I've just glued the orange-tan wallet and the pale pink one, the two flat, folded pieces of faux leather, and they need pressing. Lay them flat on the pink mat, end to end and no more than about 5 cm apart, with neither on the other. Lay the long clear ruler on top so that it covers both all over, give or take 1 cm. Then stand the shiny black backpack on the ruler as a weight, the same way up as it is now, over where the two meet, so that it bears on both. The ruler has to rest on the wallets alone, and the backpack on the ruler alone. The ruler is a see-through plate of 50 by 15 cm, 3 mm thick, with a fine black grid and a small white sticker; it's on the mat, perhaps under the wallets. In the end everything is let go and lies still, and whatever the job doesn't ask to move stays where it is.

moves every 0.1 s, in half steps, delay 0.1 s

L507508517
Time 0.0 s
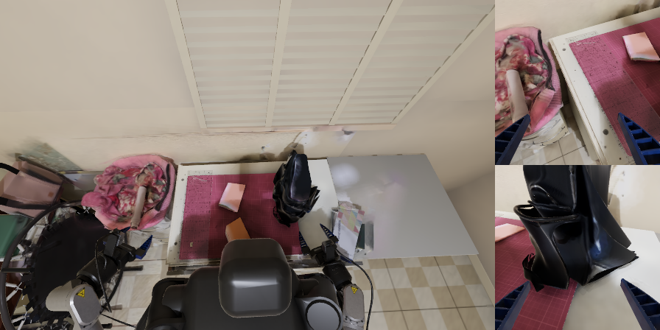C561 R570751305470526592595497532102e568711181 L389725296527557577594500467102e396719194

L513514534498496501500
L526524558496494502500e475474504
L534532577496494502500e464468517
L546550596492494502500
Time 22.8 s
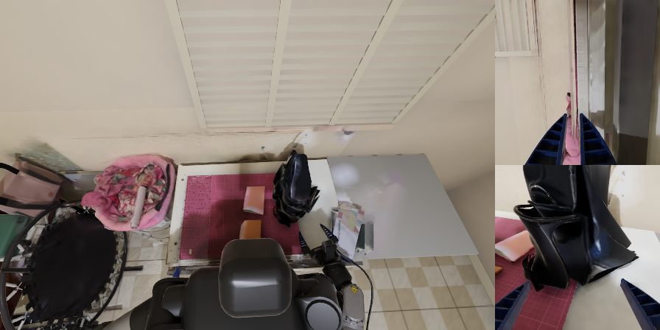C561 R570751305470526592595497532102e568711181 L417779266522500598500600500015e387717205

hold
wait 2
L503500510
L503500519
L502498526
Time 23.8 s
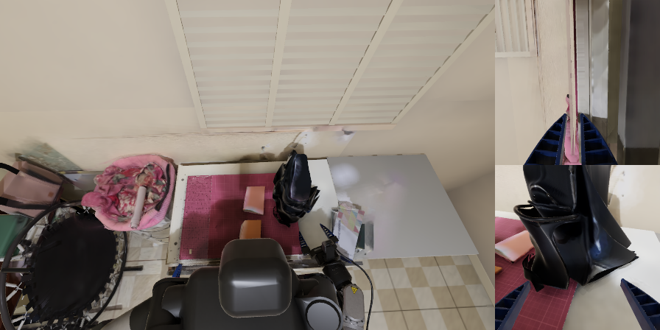C561 R570751305470526592595497532102e568711181 L418779271522500598500600500015e386717207

hold
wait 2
L498500501500500500484
L498500501500500500484
hold
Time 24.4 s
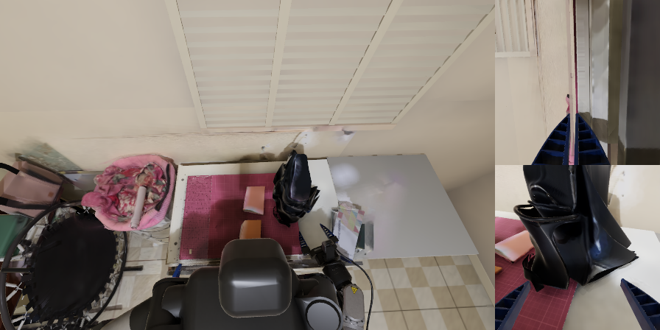C561 R570751305470526592595497532102e568711181 L418779271522500598500600500004e386717207

hold
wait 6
L500484500
L500470500
L508454498
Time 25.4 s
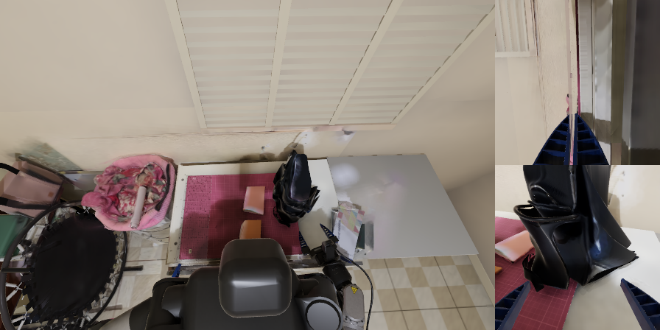C561 R570751305470526592595497532102e568711181 L418777271522501598500600499003e385716207

L514446501
L538464503502504499498
L561484504502506499498
L588492503503508496498e521518475
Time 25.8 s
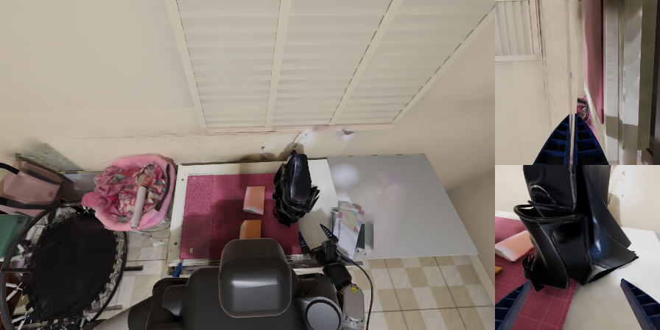C561 R570751305470526592595497532102e568711181 L423771271523501597498600499003e383711207

L602494505503508496498e530526471
L601492508504506498498
L601492508503508496498
L606492508503508496498
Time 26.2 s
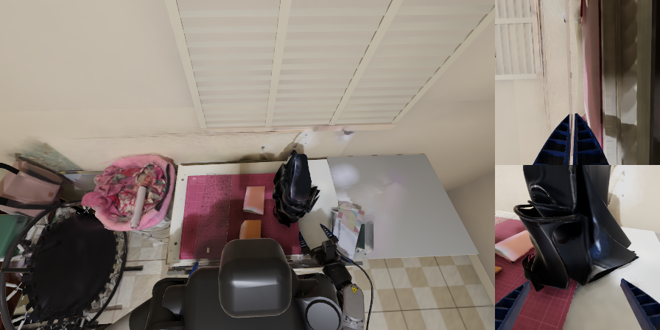C561 R570751305470526592595497532102e568711181 L443771272529501596499600499003e388716202

L606492508504508498498
L608490507503508496498e548534475
L606490508503508496498e551534473
L593490510502506499498
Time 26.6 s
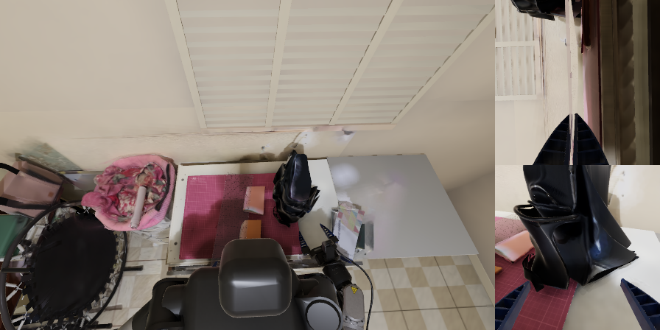C561 R570751305470526592595497532102e568711181 L465771273536501593499600499003e396723199

L586490509504506498498
L564502505503504496498
L545516503502504499498
L524520503
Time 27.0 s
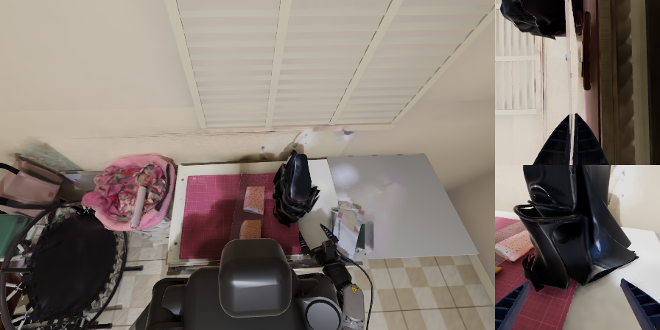C561 R570751305470526592595497532102e568711181 L479773274539501592500600499003e404730198

L513518502
L507508501
L504500500
L504498500
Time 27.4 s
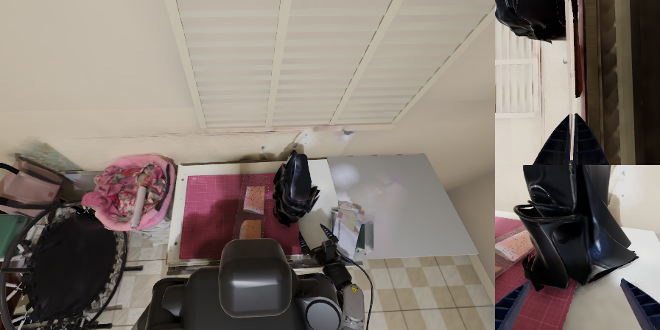C561 R570751305470526592595497532102e568711181 L481776274540501592499600499003e407732199

L504498500
L504498500
L504498498
L504498498
L504498498
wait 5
L500498500502500499518
L498498501502500499518
L498502501500498500513
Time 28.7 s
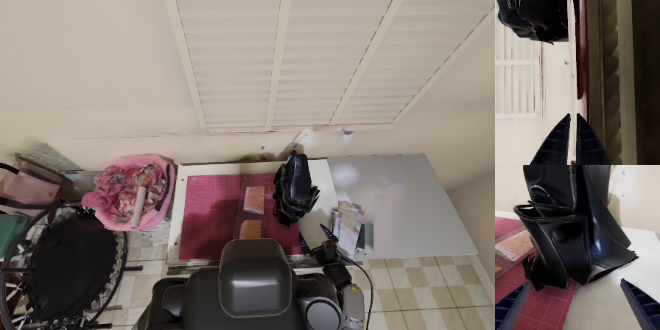C561 R570751305470526592595497532102e568711181 L482776274540500592500600500012e407733199

hold
hold
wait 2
L486502496
L473500492
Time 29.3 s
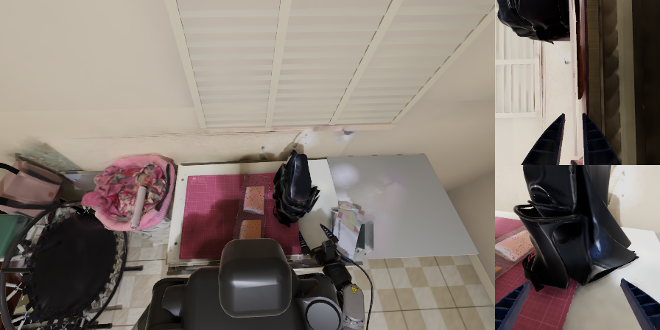C561 R570751305470526592595497532102e568711181 L481776274539500592500600500020e407732199

L452500487
L437496483
L424488484
L420480486
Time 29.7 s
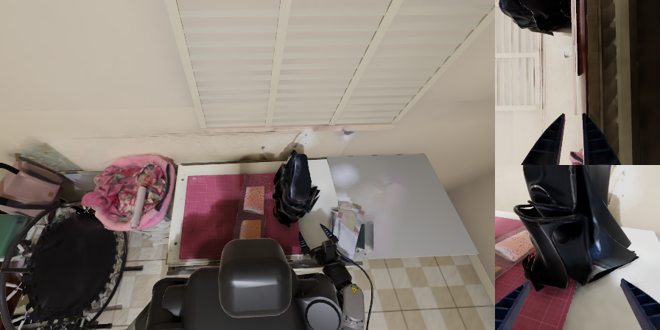C561 R570751305470526592595497532102e568711181 L471775271539500592500600500020e401728199

L441482491
L461490495
L481494499e492484493
L494498501e500492491
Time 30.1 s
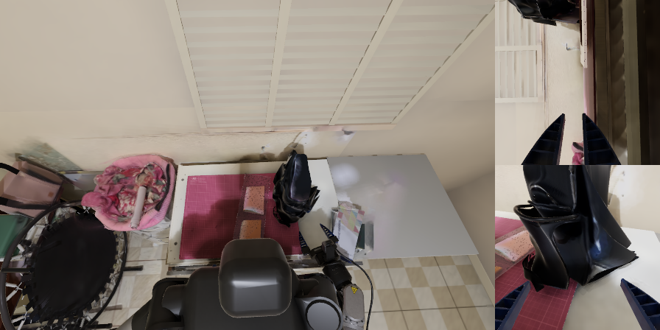C561 R570751305470526592595497532102e568711181 L460773269539500592500600500020e394722200

hold
hold
hold
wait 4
R507488501505498504500 L503492505500506500480
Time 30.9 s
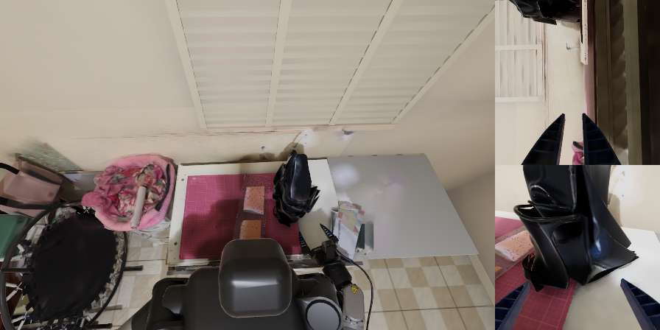C561 R570751305470526592595497532102e568712181 L459773270539500592500600500020e393721200

R517474502511498508500 L508484511497510499480
R541446505522498516500 L512474523498518501492
R557420509531494524500e521534527 L514466531498522501500
R566398522537494528500e539538540 L518454543498528501500
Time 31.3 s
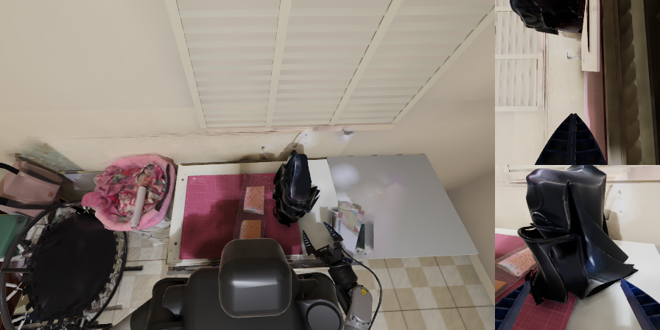C561 R574742306465511593593503535102e569716184 L462769272548501588500600498000e388717204

R565384533540494533500 L523446549497534499500
R538386559532498531500 L529434559497542499500
R512390582524500528500 L534428564497546499500
R468404598513502520500 L542424566497544499500
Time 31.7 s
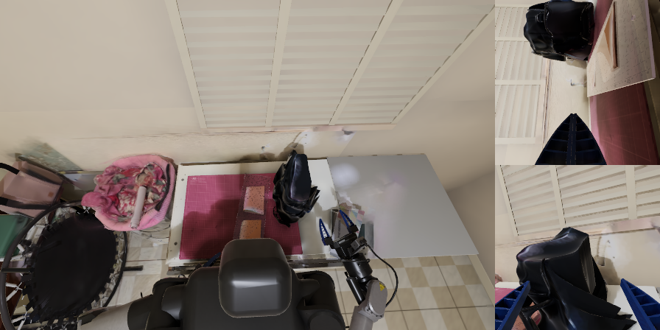C561 R585719315464481591591516539102e577723194 L468757283570504571501600494000e377707218

R444424609503504514500 L548428565496542500500
R421434612494502510500 L555430561493540499500
R414442616490504507500 L560434559493538499500
R404444614490504507500 L570438556491532500500e506496580
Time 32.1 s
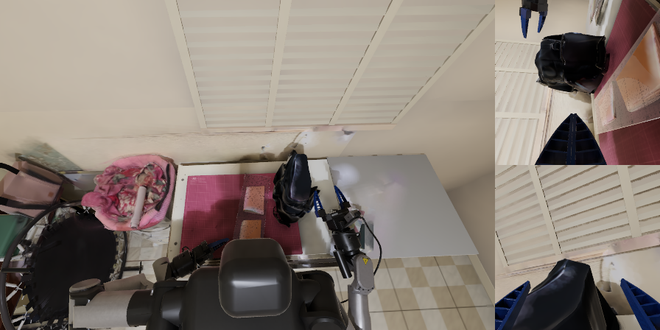C561 R576704339473478594591526533102e590723207 L479744295588507547500599486000e372698238

R404446614489502508500 L577444552489528501500e514504586
R408452605487500505500 L587450545487518498500
R418458593485502501500 L595466538483512498500
R435470577473506496500 L601472528478506498500
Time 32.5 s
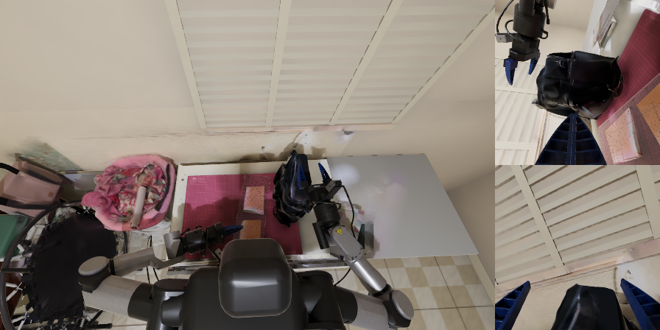C561 R561695362480486597590536524102e612706236 L495734305595511530497596474000e376701254

R445476567463508490500 L600478526479502500500
R467484540459508483500 L603476520476500497500
R486490521459508483500 L603482520474498498500
R501502506451510480500 L603484520476496497500
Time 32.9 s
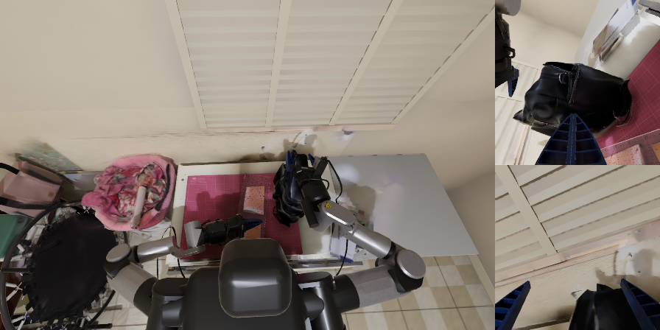C561 R553696373487518597594535506102e615682263 L517731310595516527497590456000e389717267

R505508502444512480500 L603486520476494497500
R507506501441512479500 L593488517477494499500
R498506501440510480500 L583488515481496499500
R496508502446510483500 L567490512487496500500
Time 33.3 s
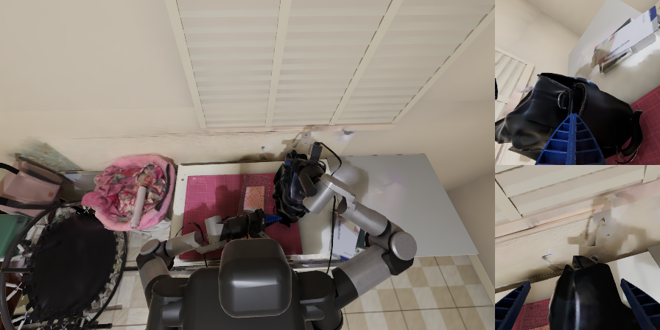C561 R556702372502560580598516485102e606674279 L537729313594521527500581441000e410732274

R495508503454510486500 L556494511487496500500e573522514
R498508501468508490500 L540494508491498500500
R496504502479504495500e468468521 L529496507493500499500
R498502501490502498500e488474504 L514498504
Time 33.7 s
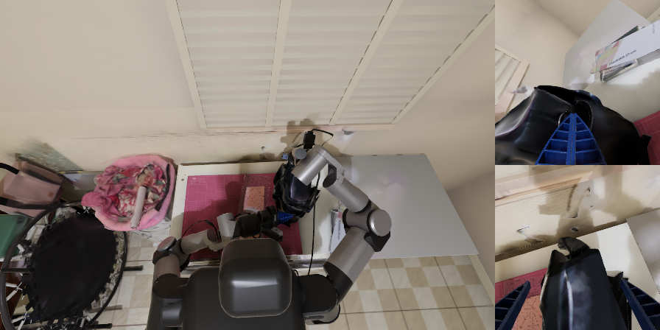C561 R556704372512581558597501477102e592671294 L547728315593523527501575434000e423736277

R504496503 L504500503
hold
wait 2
R503510505 L508502507
R501522511498498501500 L515502512500498500500
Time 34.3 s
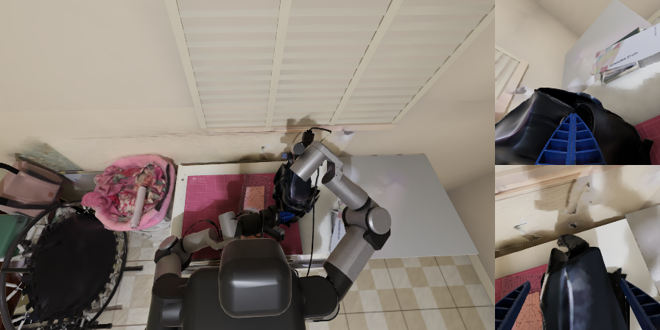C561 R556704372513582556597500477102e591669295 L549728315594523527501574433000e425736278

R504540516492498502500 L522500516
R504552520489498501500e492504506 L526500520500498500500
R504550520489500501500e492502506 L523500522
R507538517491500500500 L519498519
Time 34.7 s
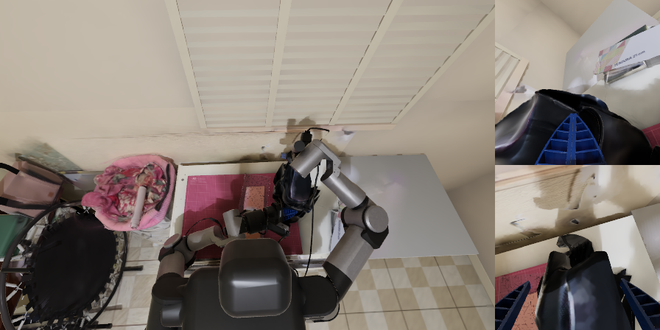C561 R556712376511585552598500478102e590670295 L553728319593523528502574433000e429736279

R503534514492500502500 L514500518
R503538514492500502500 L511498517
R502534512494500501500 L507500517
R501528511494500501500 L506498515
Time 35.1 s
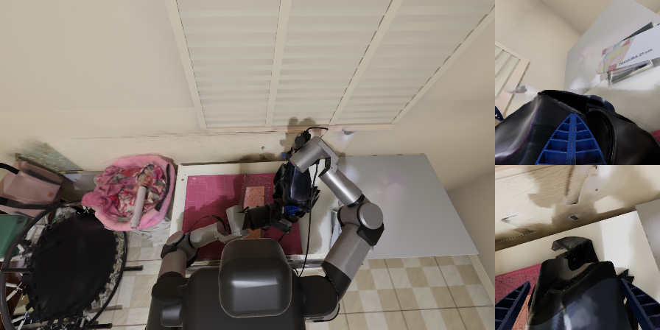C561 R557719379511587547598500478102e588672297 L555728323593523528502574433000e431734282

R501516506 L502498512e496486514
R498508501 L499500507e495488512
R497504499 L497500506
R497504499 L497500506
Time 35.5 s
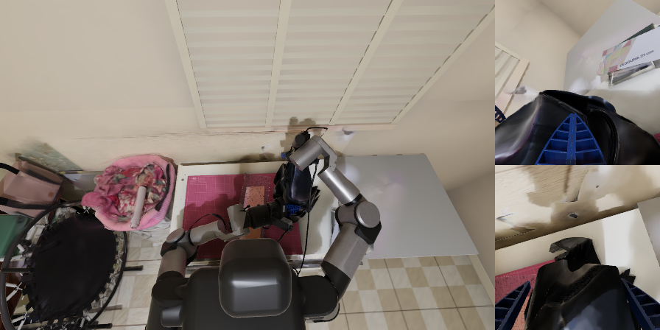C561 R557721380511588546598500478102e587673298 L556728323593523527502574432000e431732284

R497504499 L497500506
L497500506
L498500505
L498500505
L498500505
L499500503
L499500503
L499500503
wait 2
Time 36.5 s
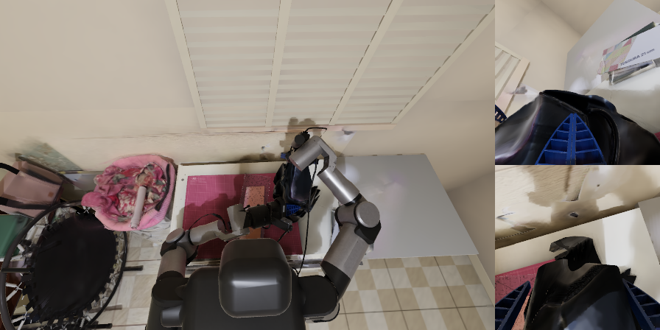C561 R557722380510588545598500478102e587673298 L556728324593523528501574433000e431732284

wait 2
R500500500500500500460 L501504502
R500500500501500502460 L504510500
R496502493500500500460 L502510508501496502500
R495504487498500501460 L497512515
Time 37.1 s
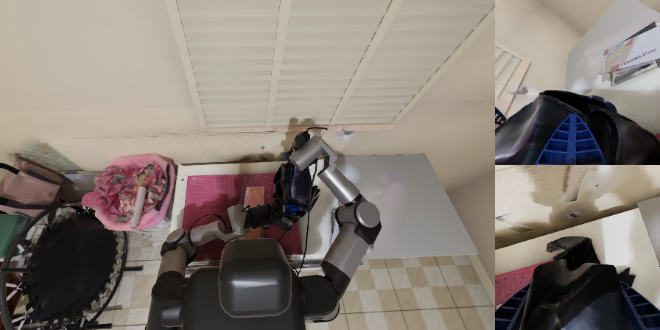C561 R558722380511588546598500478089e587673298 L557728324593522528502575434000e432732284

R492504481496498502460 L494508523501496502500
R493504479494498501460 L493502529503494501500
R492496481 L493492529503494501500
R492486484496500502490 L492482527503494501500e495482516
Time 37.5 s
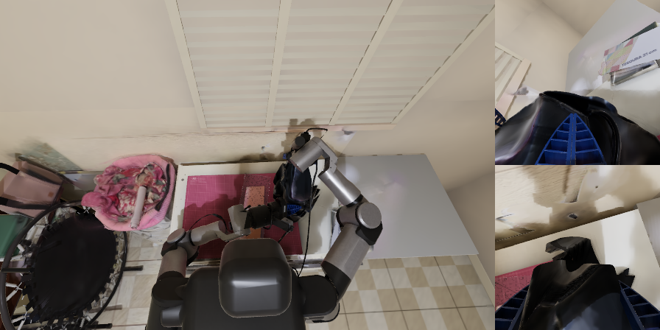C561 R558722380511588546598500478088e588672298 L557728324593522528502575434000e432732284

R488468486e496472497 L488462529502494499500e493476522
R487456484e491464500 L484446526506494499500
R485452485 L482434525505494497500
R484454483 L478432523505494497500
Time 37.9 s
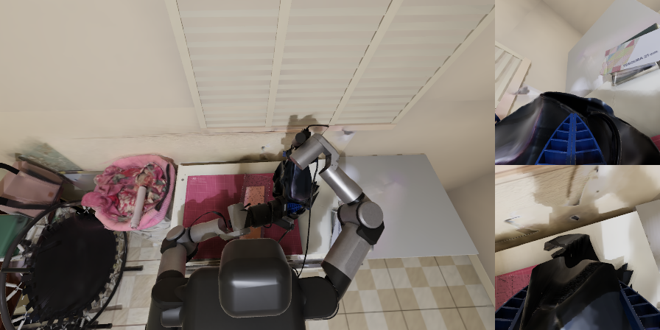C561 R556715379510588547598500478088e587668298 L556724324593524528501574433000e432729287

R485466485 L479444525505494497500
R488478486 L484456526504494495500
R495492487 L489472526504494495500
R495500487e499488498 L489478526505494497500
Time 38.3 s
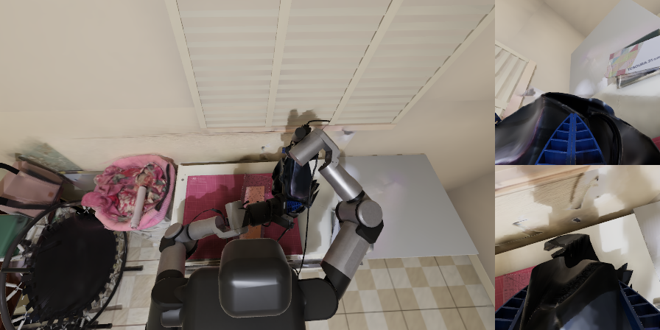C561 R555709379510588547598500478087e584665298 L555717324593524529501574433000e431726289

R495502487 L489482526505494497500
R498500488 L489482526505494497500
R498500488 L490482528505494497500
R498500488 L490482528505494497500
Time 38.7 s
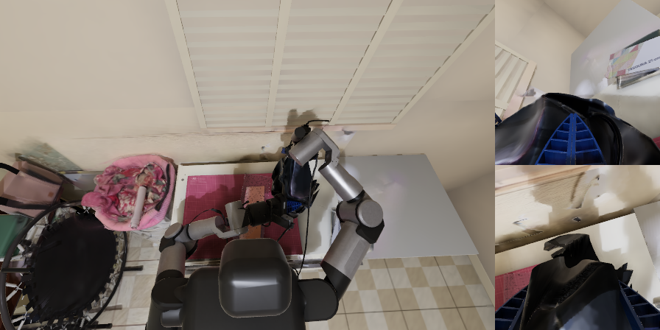C561 R554709379510588547598500478087e584664298 L555717323593524528501575433000e431726289

R498500488 L490482528505494497500
R498500488 L490482528504494498500
R498500488 L490482528504494498500
R498500488 L490484528505494497500
R498500488 L490484528505494497500
R498500488 L490486528504494498500
R498500488 L490486528504494498500
R498500488 L490486528504494498500
R492500484 L481486524503496496500
R485502481496502500490 L472484519
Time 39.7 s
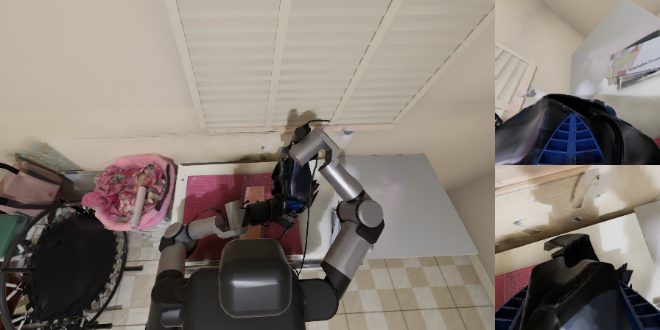C561 R554709378510588547597501478087e584664298 L555716323593524528501575434000e430726289

R473502471496504500490 L455484513504500498500
R463502465495506498490 L442484506504502498500
R446502458496508497490 L423484500505506497500
R437504449497510499490e476476506 L409484494505508497500
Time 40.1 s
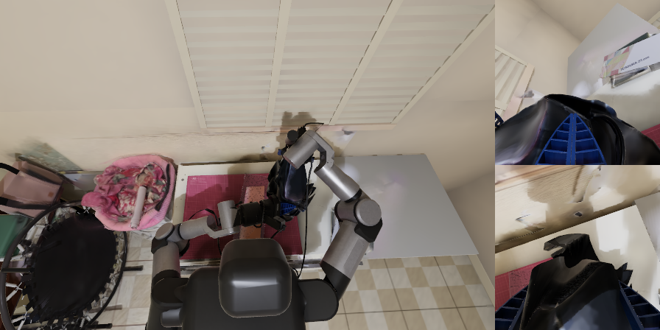C561 R549709375513588545596501472087e582663299 L546716320594524523497574433000e420723288

R426504446497510499490e470472507 L400484490504508495500
R426502442496512497490 L396480487504510495500
R421504440496510497490 L394482488503510496500e402456448
R421506440496510500490 L397484489503510496500e422480433
